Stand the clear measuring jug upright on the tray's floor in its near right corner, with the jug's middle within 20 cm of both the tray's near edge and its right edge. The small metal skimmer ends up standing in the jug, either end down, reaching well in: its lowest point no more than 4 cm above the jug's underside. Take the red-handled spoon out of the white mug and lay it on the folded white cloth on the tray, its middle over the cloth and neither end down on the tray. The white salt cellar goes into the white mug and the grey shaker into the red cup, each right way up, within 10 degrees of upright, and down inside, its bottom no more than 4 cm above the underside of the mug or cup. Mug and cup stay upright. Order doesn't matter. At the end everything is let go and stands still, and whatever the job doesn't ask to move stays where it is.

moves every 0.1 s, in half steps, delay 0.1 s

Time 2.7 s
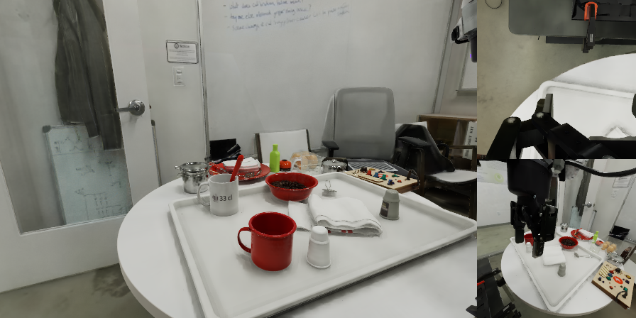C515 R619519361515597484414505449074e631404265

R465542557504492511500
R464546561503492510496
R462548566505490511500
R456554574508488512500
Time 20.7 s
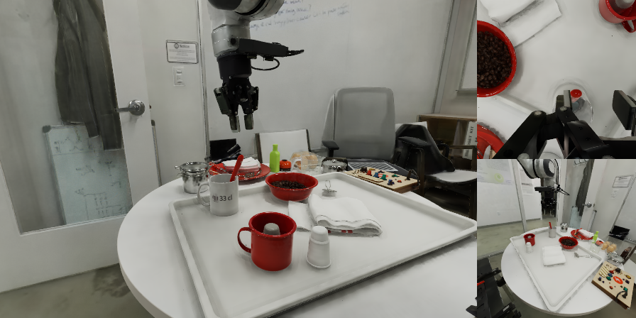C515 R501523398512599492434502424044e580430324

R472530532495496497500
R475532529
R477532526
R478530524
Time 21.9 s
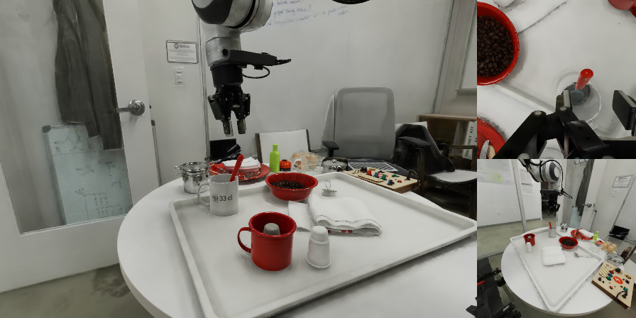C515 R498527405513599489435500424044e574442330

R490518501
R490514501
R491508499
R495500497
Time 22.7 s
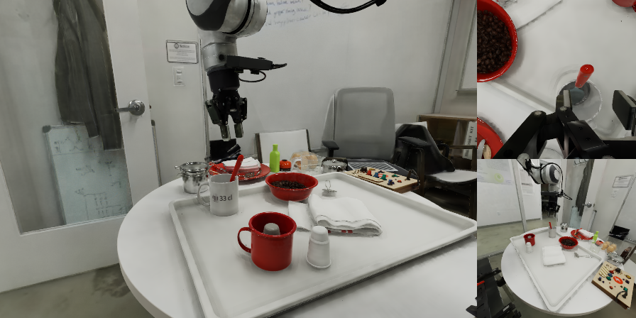C515 R496530406514598489437501423044e572446331

R503498497
R503498497
R503498497
R503498497
R503498497
R507526489
R511552482
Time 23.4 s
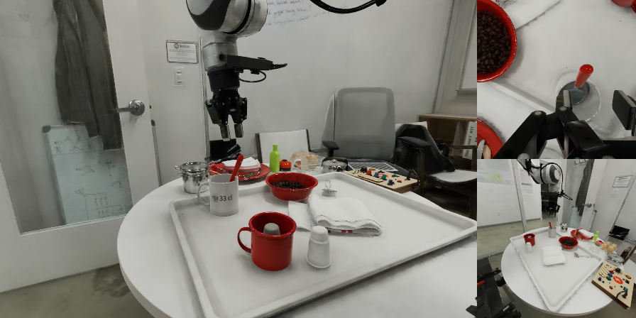C515 R496530406514598489436500423044e572446331

R513576481
R512588484
R509586489
R508580491506502505500
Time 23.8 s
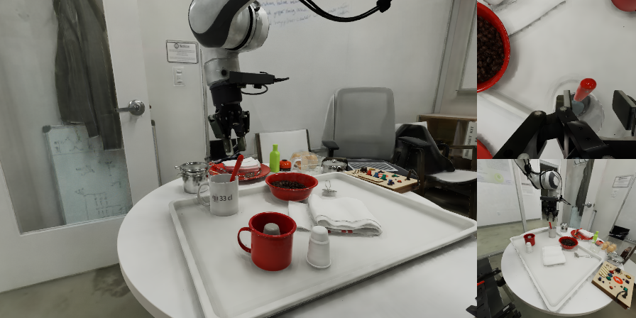C515 R498540403516598487437500423044e572445331

R503554497506502505500
R500532500506502505500
R497514503506502505491
R494504506506502505491
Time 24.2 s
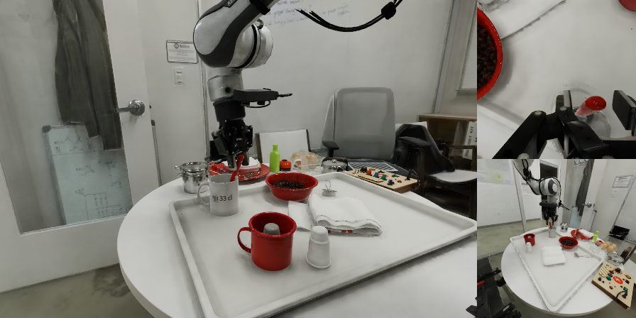C515 R500548402516598487437500422044e572445331

R494502506506502505489
R494502506506502505500
R497502503503502503467
R499500498503502501471
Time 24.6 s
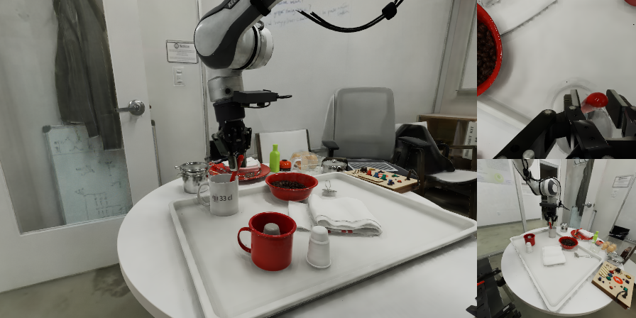C515 R499548402514598488437500423028e572445331

R501500497500502500474
R499500498500502500482
R499500498500500500484
R499502498500500500484
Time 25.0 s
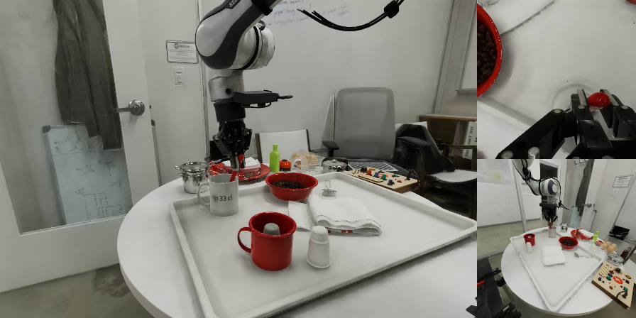C515 R499548402513598489436500423016e573444331

R501478497500500500484
R503452495
R506420494
R510394491
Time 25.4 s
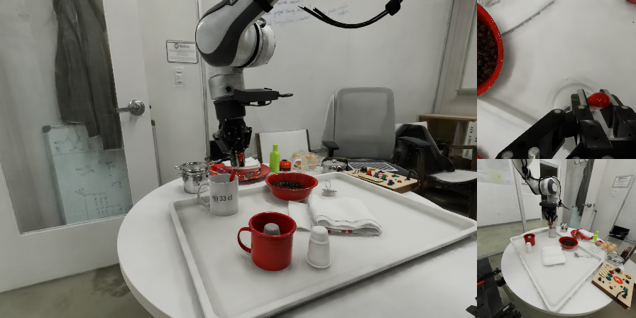C515 R499547403513599489436500423016e573444331

R512376486
R516368483
R516382483
R516398483495500497490
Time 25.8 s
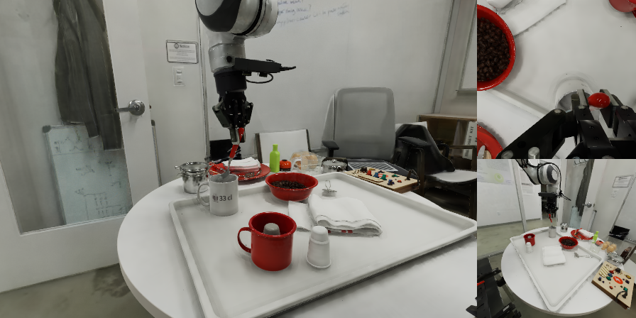C515 R499531402512599491436501423016e576437327

R511436488495500497490
R506470492495500497490
R502492493494500495490
R500502494492498496490
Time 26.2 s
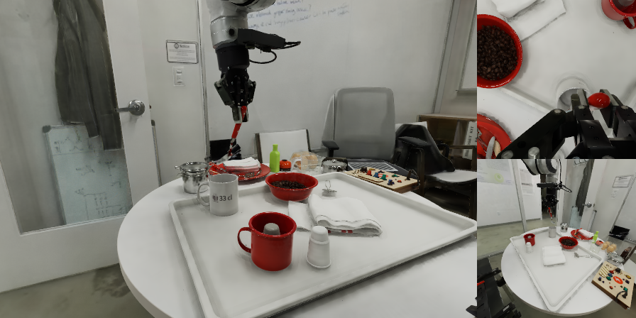C515 R501518401512599491436501423016e579432325

R499504496495498497490
R497504499
R496502501
R495502504
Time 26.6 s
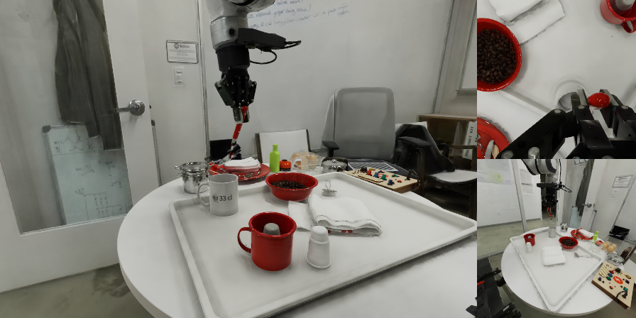C515 R502518400513599490436501423016e578432325

R495500506
R495500506
R497500503
hold
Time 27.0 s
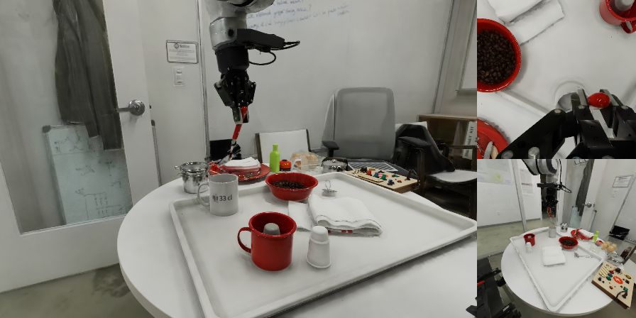C515 R501518400514598489436500423016e578433325

hold
hold
hold
hold
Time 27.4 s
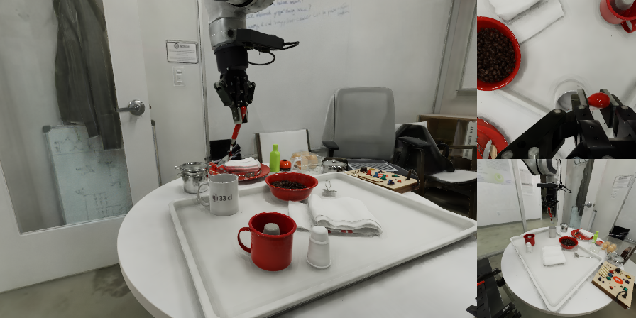C515 R501518401513599489436500423016e578433326

R525508499500494508490
R548518500501486518490
R573526498505478530490
R594528494507474536490
R589518483507478529490
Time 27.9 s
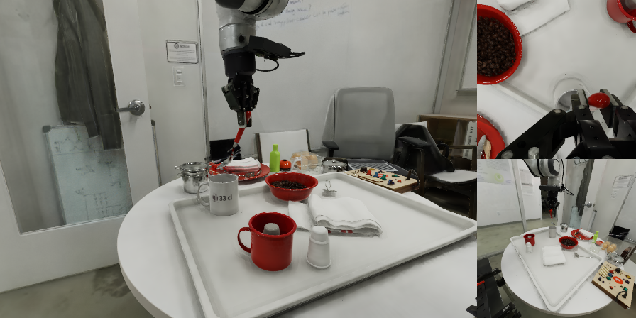C515 R505522403506599490443495418016e582430325

R594516473509478529490
R591518470510476532490
R574514469509480529490
R585520472511478530490
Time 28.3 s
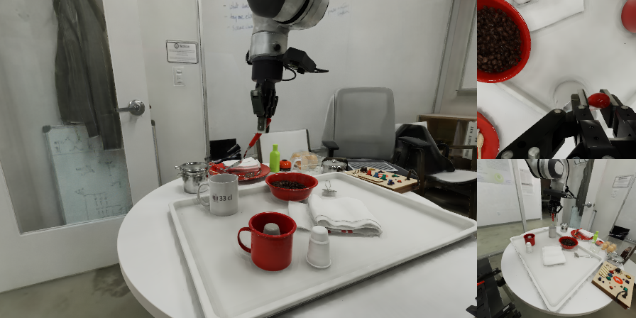C515 R516526404492599491455488412016e593421322

R588522475512476532490
R577520478511480528490
R586524480513480527490
R589526483513478529490
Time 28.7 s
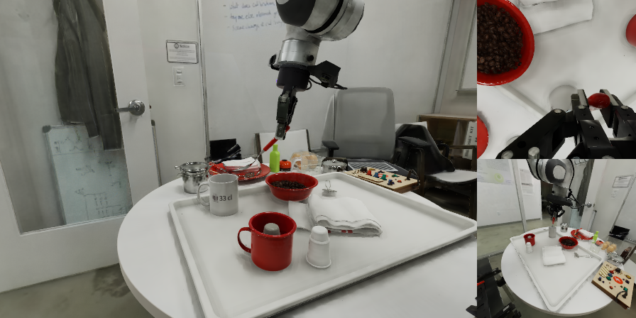C515 R525529403479597490467483407016e600416319

R578524482512482526490
R585528484512482526490
R586532486515480527490
R578530488514482525490
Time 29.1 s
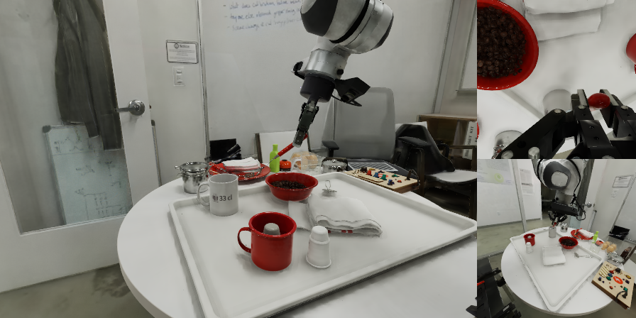C515 R536534402464593488482481404016e606414319

R584536489514482525490
R589540489514480525490
R582540489513482523490
R584546489511482524490
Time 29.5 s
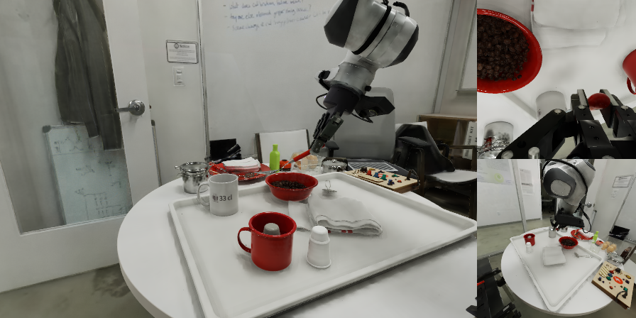C515 R546539402453587487494483402016e611414320

R582552487508480525490
R576552487505478524490
R578558488506478525490
R577560491506478527490
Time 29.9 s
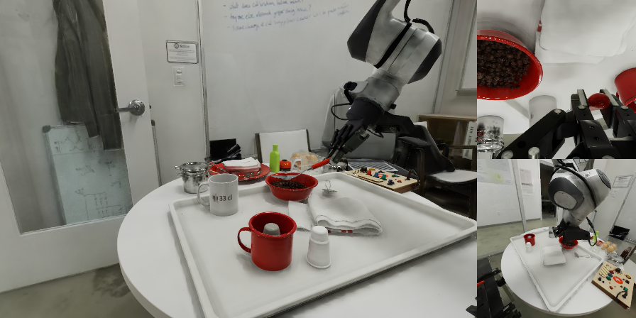C515 R559546401442580485509488401016e617416324

R572556495506480527490
R571560499506480527490
R571564501504478528490
R568564502504480526490
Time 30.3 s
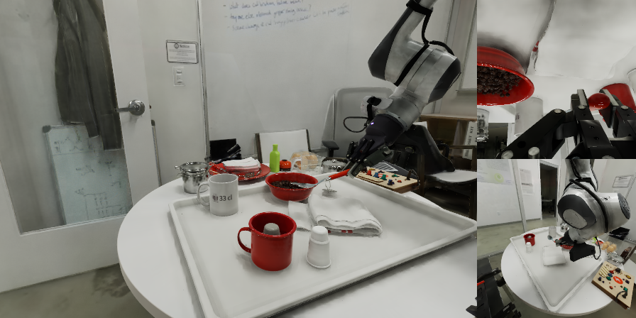C515 R570554400434572480522493403016e624421331

R555570502503482522490
R540570500503486516490
R526566496501486510490
R519558494502488506490
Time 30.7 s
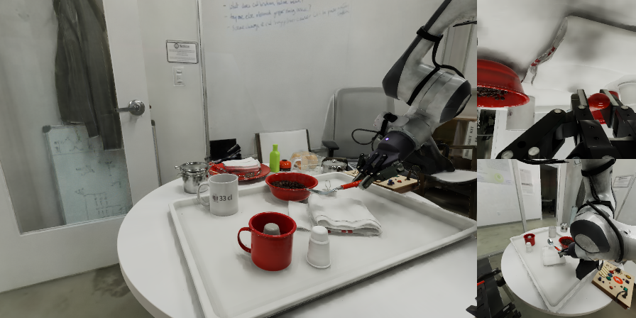C515 R577562401426563476529499404016e630429339

R517546493501490502490
R519538492500492500490
R520532490499494498490
R520530490499494496490
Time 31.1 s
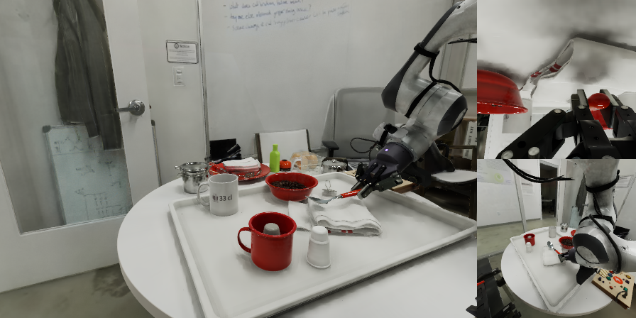C515 R577568401425561475532501405016e632435344

R521530487499494496490
R519530486498494494490e515516508
R521528485498496494490e517514507
R519522488498496494490
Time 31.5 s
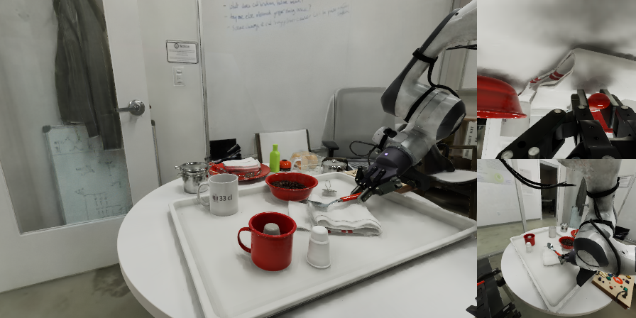C515 R577571401424560474534501406016e633437345

R518520490498498494490
R516516491498498494490
R512516490498498494490
R511514488498498494490
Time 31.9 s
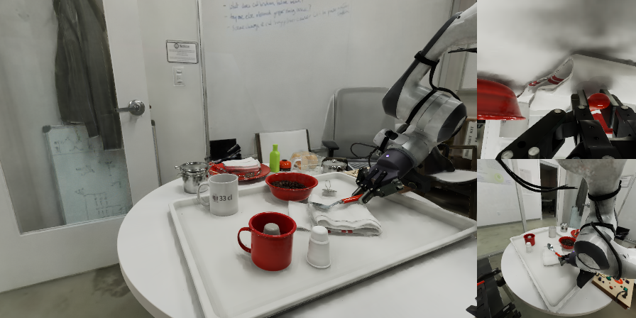C515 R578572401424559474534501406016e634439346

R513514488498498492490
R512512490498500494522
R508510493498500494522
R505508496499502496522
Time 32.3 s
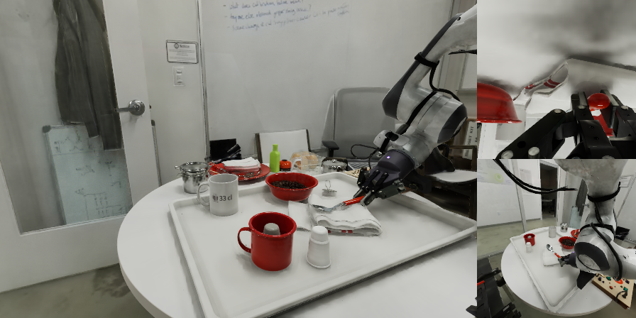C515 R579573400425560472535501406020e635439346

R503506497501502496514e511498496
R501504497501502497506e510498497
R501500496
hold
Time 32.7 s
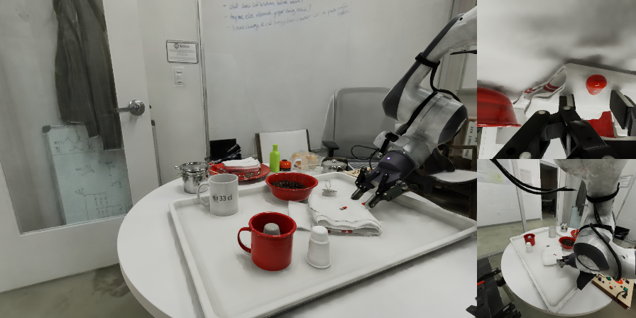C515 R579574400426561473535500406039e636439346

hold
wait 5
R509472501
R516446505
R503424491501502491500
